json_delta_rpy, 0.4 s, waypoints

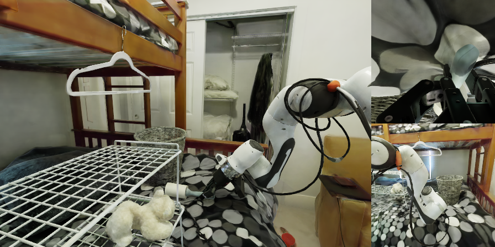R 663 84 127, 46 41 -79, -67 74 -1, 25. Camera 57 539 628, 84 -50 -21, -51 -86 1

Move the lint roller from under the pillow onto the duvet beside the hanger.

{"arm": {"position": {"x": -0.3, "y": 0.3, "z": -1.1}, "rotation": {"roll": 0.3, "pitch": 0.1, "yaw": 0.1}, "grip": 0.05}}
